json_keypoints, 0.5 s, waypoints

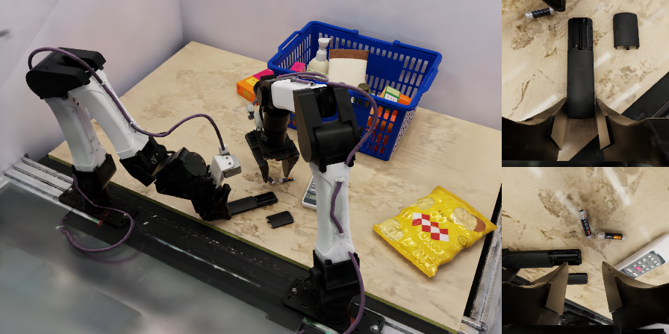R 260 -40 57, 10 13 -99, 75 -66 -1, 50. L 133 28 19, 63 -52 -57, -64 -77 -1, 38. Camera -598 -443 950, 65 35 -68, 48 -88 0
{"right": {"points": [247.3, -55.5, 175.5, 233.1, -16.6, 57.5, 285.9, -62.5, 56.8]}, "left": {"points": [57.6, 90.1, 87.8, 114.9, 5.3, 18.8, 152.1, 50.0, 19.2]}}

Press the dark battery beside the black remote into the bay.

{"right": {"points": [265.2, -49.5, 170.3, 249.9, -5.2, 54.4, 310.7, -40.0, 54.2]}, "left": {"points": [57.6, 89.9, 87.9, 127.2, 19.7, 19.0, 139.9, 35.1, 19.2]}}
